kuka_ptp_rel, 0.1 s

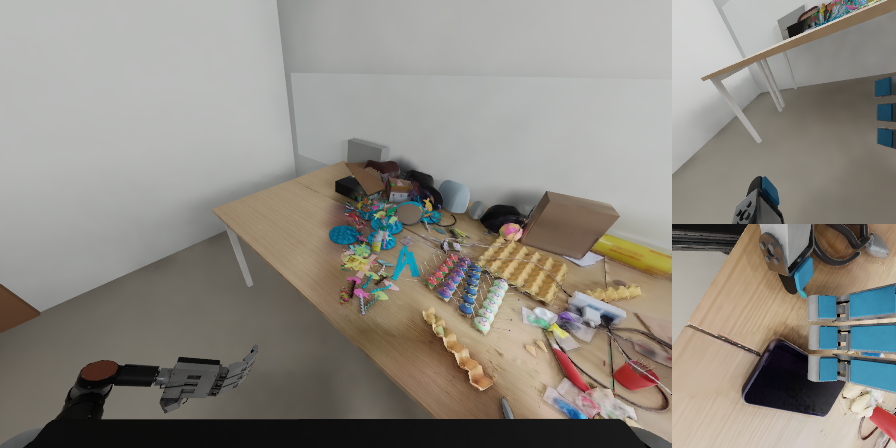R joints 42 -70 52 78 -124 -84 -45, 161 -497 8, 0 -16 -99, -64 76 -12, 12, tips -98 -75 128, -87 -93 123, -63 -110 120, -37 -126 116. L joints -80 -76 -121 74 -68 -101 8, 457 433 -93, 88 28 -37, 28 -96 -5, 144, tips -104 36 147, -157 205 127, -127 221 126, -94 234 127. Torso joints 505. Base. Camera 123 1 729, 81 0 -58, 0 -100 0

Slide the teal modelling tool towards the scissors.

R: PTP_REL {A1 -0.28, A2 -0.35, A3 -0.25, A4 -0.31, A5 -0.35, A6 -0.52, A7 -0.03}
R: GRIP(14.2)
L: GRIP(144.5)
